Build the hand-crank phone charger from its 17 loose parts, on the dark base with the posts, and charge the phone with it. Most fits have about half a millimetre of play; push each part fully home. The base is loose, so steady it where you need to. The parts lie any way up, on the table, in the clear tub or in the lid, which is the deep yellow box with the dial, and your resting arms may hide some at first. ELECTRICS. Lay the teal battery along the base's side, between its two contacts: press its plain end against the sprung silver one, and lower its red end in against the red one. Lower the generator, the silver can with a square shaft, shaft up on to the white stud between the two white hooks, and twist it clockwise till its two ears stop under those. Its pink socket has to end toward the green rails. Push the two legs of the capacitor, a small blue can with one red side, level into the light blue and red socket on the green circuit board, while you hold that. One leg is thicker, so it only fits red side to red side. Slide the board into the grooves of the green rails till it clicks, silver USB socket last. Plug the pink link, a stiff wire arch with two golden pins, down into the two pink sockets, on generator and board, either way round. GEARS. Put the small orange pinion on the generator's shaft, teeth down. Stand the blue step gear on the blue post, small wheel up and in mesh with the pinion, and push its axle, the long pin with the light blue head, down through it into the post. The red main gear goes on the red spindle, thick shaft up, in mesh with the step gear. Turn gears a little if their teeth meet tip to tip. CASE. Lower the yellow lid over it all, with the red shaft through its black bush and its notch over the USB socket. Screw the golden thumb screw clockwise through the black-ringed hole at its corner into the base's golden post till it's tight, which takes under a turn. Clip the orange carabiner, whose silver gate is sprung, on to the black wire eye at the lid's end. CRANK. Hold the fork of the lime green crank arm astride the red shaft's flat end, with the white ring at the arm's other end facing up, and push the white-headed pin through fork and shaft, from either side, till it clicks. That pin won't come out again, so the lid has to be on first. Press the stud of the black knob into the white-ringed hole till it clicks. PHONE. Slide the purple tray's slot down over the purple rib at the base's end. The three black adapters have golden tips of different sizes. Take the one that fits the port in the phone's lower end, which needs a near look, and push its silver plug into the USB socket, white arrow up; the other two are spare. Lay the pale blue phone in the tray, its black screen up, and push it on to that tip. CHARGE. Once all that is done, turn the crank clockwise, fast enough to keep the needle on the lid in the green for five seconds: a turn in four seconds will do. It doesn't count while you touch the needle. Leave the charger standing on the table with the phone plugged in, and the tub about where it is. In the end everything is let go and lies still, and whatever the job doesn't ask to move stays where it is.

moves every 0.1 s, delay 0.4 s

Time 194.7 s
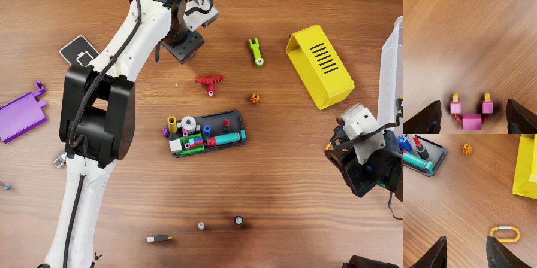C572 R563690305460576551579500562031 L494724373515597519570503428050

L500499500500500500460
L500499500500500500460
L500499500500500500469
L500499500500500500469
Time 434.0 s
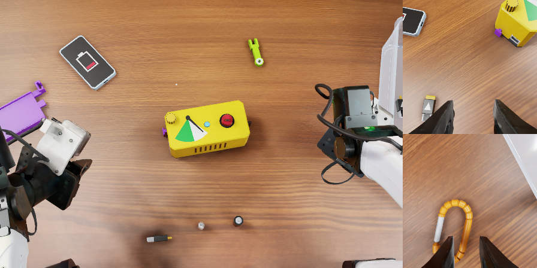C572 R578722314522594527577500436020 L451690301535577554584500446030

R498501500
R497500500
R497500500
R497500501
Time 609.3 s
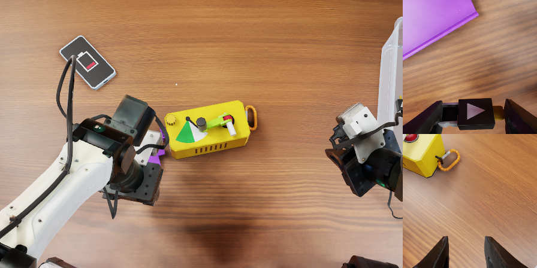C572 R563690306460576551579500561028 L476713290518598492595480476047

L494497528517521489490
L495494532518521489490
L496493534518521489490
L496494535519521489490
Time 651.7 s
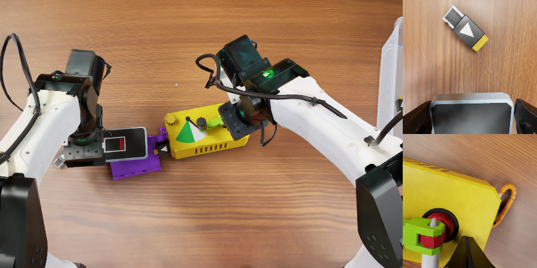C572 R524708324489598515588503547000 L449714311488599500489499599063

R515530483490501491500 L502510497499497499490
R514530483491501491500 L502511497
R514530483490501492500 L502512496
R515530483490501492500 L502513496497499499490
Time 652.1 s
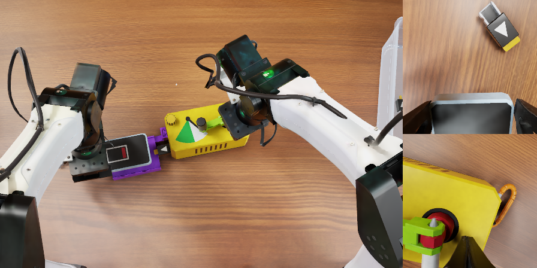C572 R524708324489598515588503547000 L450714306488599499478498598063

R514530483490501491500 L501513496497499499490
R514530483490501491500 L501512496496500499490
R514530483490501492500 L501510495495500499490
R514530483491501492500 L501509495495500500490
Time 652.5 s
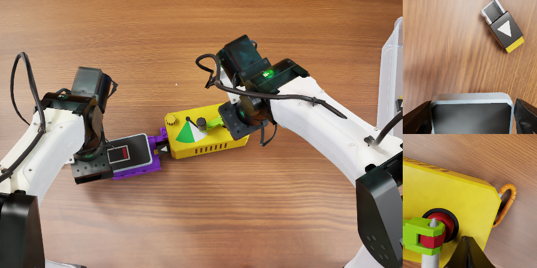C572 R524708324489598515588503547000 L451717306488599501477497597063

R514530483490501491500 L501509495496500499490
R515530483490501491500 L501509496496500499490
R514530483491501492500 L501508495496500499490
R514530483490501492500 L501506497496500499490
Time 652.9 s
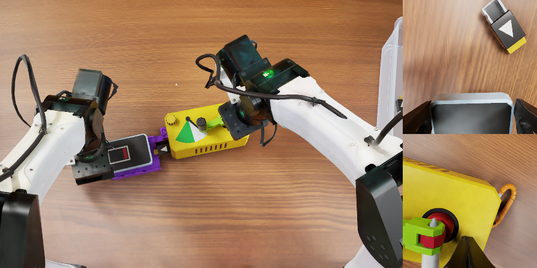C572 R524708324489598515588503547000 L451718306489599501476496597063

R515530483490501491500 L501504498
R515530483490501491500 L501502499
R514530483490501492500
R514530483491501492500
R514530483490501491500
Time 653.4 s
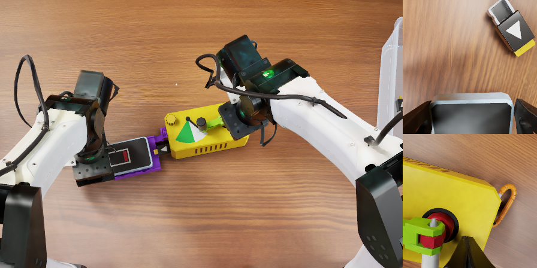C572 R524708324489598515588503547000 L451719305488599498476499597063

R515530483490501491500
R514530483491501492500
R514530483491501492500 L500500502
R515530483490501491500 L500500503
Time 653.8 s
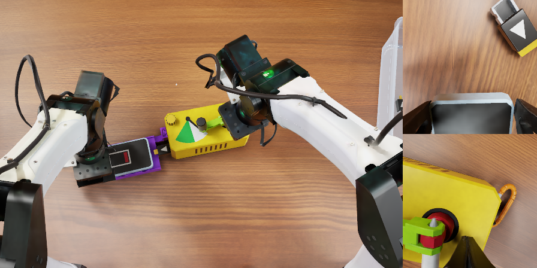C572 R524708324489598515588503547000 L451720305489599498476500597063

R515530482490501491500 L501501502
R514530483490501492500 L501501503
R515530483490501492500 L501502503
R514530483491501491500 L501503503
R514530483490501491500 L501504503
R515530483490501491500 L501505502
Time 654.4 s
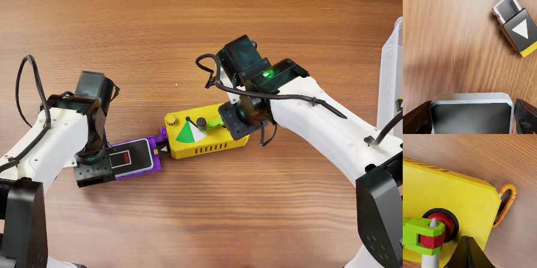C572 R524708324489598515588503547000 L451720304489599497476500597063

R514530483491501492500 L501504501
R514530483491501492500 L501502501
R515530483490501491500
R515530482490501491500
R514530483491501492500
R515530483490501491500
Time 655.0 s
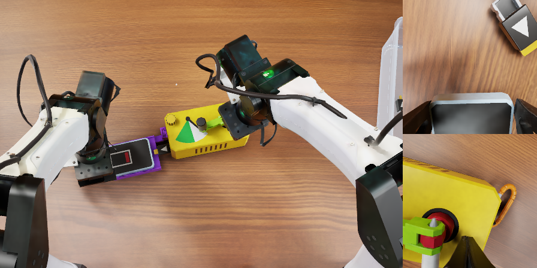C572 R524708324489598515588503547000 L451721305489599497476500597063

R515530483490501491500
R514530483491501492500
R514530483490501492500
R515530483490501491500
R514530483490501491500 L501501500
R514530483491501492500 L502501500
R515530483491501492500 L503500500
R515530483490501491500 L504500500
R515530482490501491500 L504500500
R514530483490501492500 L504500500499500500490
R514530483490501492500 L504500501
R515530483490501491500 L505500501
R515530483490501491500 L504500501
R514530483491501492500 L504500501
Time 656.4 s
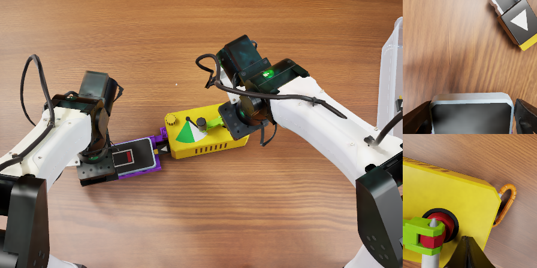C572 R524708324489598515588503547000 L452721305489599498477500597063

R514530483491501492500 L503500501
R515530483490501491500 L503499501
R515530482490501491500 L503499501
R514530483490501492500 L503499501
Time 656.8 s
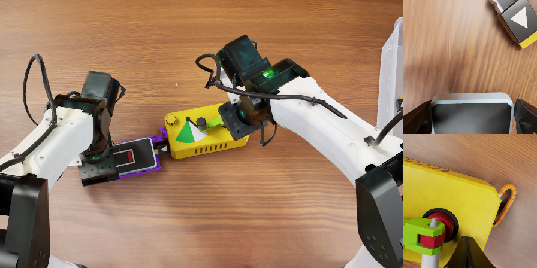C572 R524708324489598515588503547000 L452721305488599498477499597063

R514530483490501492500 L503500501
R514530483490501491500 L503500501
R514530483490501491500 L504499500
R514530483491501492500 L504499499
R515530483490501492500 L505498499
R515530483490501491500 L505498499
R514530483490501491500 L505498500
R514530483491501492500 L505497500
R514530483491501492500 L504497500
R515530483490501491500 L503497499
R515530482490501491500 L503498499
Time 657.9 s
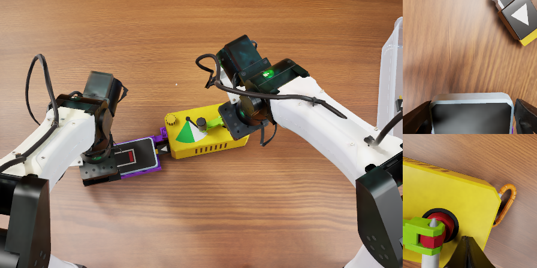C572 R524708324489598515588503547000 L453721305488599498477499597063

R514530483491501492500 L503498499
R514530483490501492500 L502498499
R515530483490501491500 L502498500
R515530483490501491500 L502498501
R514530483490501492500 L502498501
R514530483491501492500 L502498501
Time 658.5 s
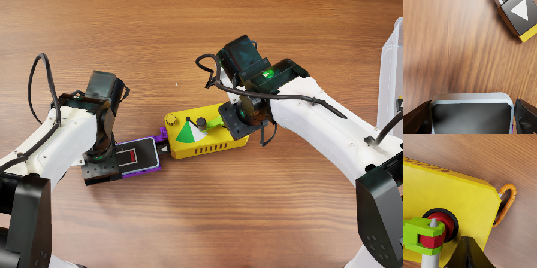C572 R524708324489598515588503547000 L454721306488599498477499597063

R514530483490501491500 L502498501
R515530483490501491500 L501498501
R514530483490501492500 L501498501
R514530483490501492500
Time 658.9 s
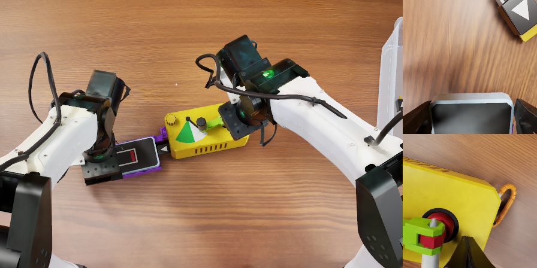C572 R524708324489598515588503547000 L454721306488599497477500597063

R515530483490501491500
R515530483490501491500
R514530483490501492500
R514530483490501492500
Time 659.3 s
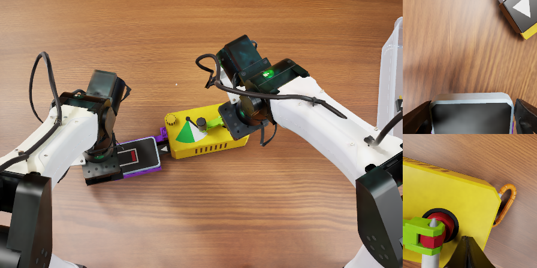C572 R524708324489598515588503547000 L454721306488599497477500597063

R515530483490501491500
R514530483490501491500
R514530483491501492500 L502499502
R514530483491501492500 L503499503501501499490
R515530483490501491500 L505499504501501498490
R515530482490501491500 L506499505502501497490
R515530483490501491500 L508499506502501497490
R514530483490501492500 L509499505501501496490
R514530483491501492500 L508499505501501496490
R514530483490501491500 L508499505501501497490
R515530483490501491500 L508500505502501496490
R514530483491501492500 L508500504501501496490
R514530483490501492500 L508500504501501496490
R515530483490501491500 L508500504501501497490
R514530483490501491500 L508500504501501497490
R514530483490501492500 L508500504501501497490
R514530483491501492500 L508500503501501497490
R515530483490501491500 L508501503501501497490
R515530483490501491500 L508502503501501497490
R514530483491501492500 L509502503501501497490
R514530483491501492500 L509502502501500497490
R515530483490501491500 L509502502501500497490
R515530482490501491500 L509502502500500496490
R514530483490501492500 L509502502500500496490
R515530483490501492500 L509502502500500496490
R514530483490501491500 L509502502500500496490
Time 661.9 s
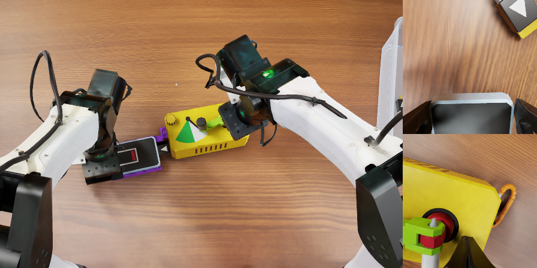C572 R524708324489598515588503547000 L454721306488599497478500597063

R514530483490501491500 L509502502501500496490
R514530483491501492500 L509502502501500496490
R514530483491501492500 L506502501500500497490
R515530483490501491500 L503502500499500498490
R515530482490501491500 L500502500499500499514
R514530483491501492500 L496502499498499499500
R514530483490501492500 L496502499498499499516
R515530483490501491500 L490504495497499503500
R514530483490501491500 L488505494497499505500
R514530483491501492500 L487505495498499506500
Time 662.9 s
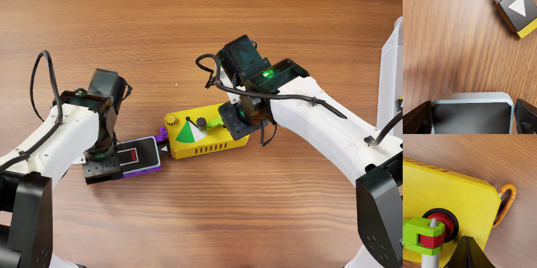C572 R524708324489598515588503547000 L455720307490599498478500597070

R514530483491501492500 L486505494498499506500
R515530483490501491500 L486505494497499507500
R509519490494500495500 L487505494497499506500
R502507499499500498500 L489504495498500505500
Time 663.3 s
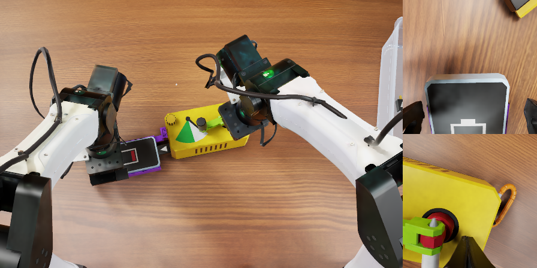C572 R524708324489598515588503547000 L458720307494600498478500597080

R501505501499500499500 L492502496499500504500
R499498503501500500500 L495493496
R496490507503500502500 L497484496500500501500
R499484503502500500500 L496476499
R502478499500500499500 L495468505505500499500
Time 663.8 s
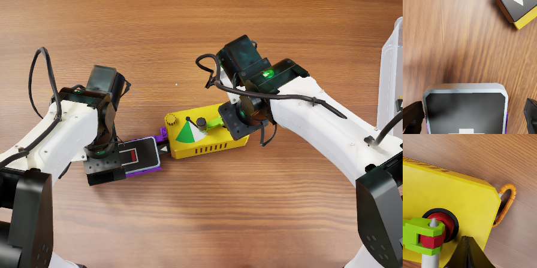C572 R524708324489598515588503547000 L455721307491600497477500597080

R501480501 L488467507506500499500
R498483505503500501500 L483471505506500499500
R497486506504500502500 L482475504505501499500
R498487505504500501500 L488480504504502499500
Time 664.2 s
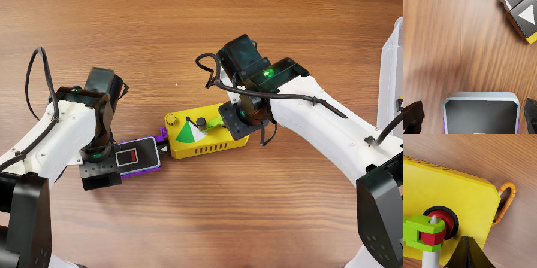C572 R524707324490599514588503547000 L453718304488599492477505597080

R498488505504500501500 L491482505504503499500
R498488505504500501500 L491484505504502499500
R498489504503500501500 L491484505504502500500
R499492503 L493485505504502500500
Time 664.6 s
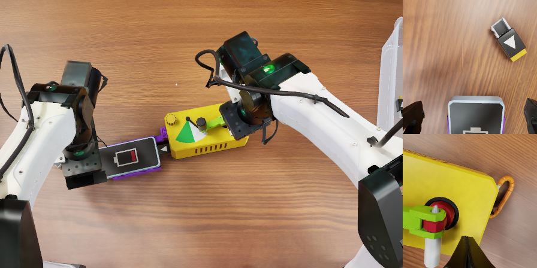C572 R525706323491599512588503547000 L448711303489599494475503597080

R500497501 L494485505504502500500
L494485505504501499500
L493485505504501499500
L494486505504501499500
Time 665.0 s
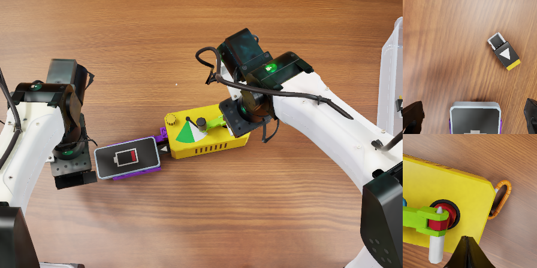C572 R524703324489598515588503547000 L444708302489599493476504597080

L498488506505501499500
L500489506505501499500
L501490506504501499500
L501491506504501500500
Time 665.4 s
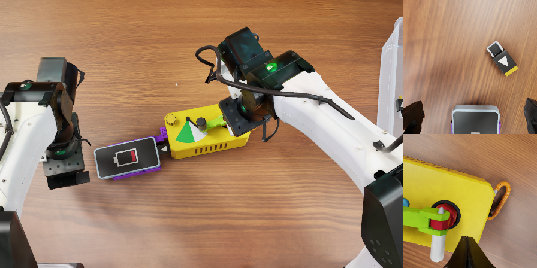C572 R524703324489598515588503547000 L442707302489599493476504597080

L501491506504500500500
L501491506504500499500
L501493505503500499500
L501496503
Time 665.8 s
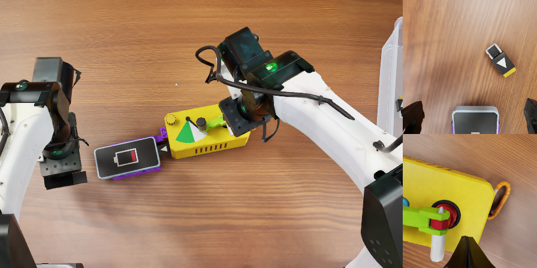C572 R524703324489598515588503547000 L441706302489599493477504597080

L501498501
hold
hold
hold
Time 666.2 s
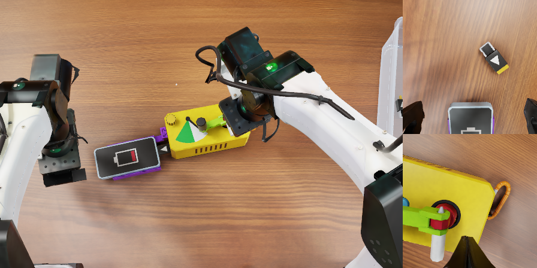C572 R524703324489598515588503547000 L441704303489599496477501597080

hold
hold
R494484498499502498514
R488468497497503495508
R475461499498506494516
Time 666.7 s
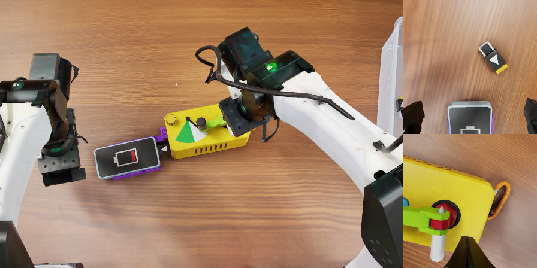C572 R524703324489598515588503547000 L441704303489599496477501597080

R466468502498509493511
R467492499495510490522
R472507500495511490516
R478513501496511492507
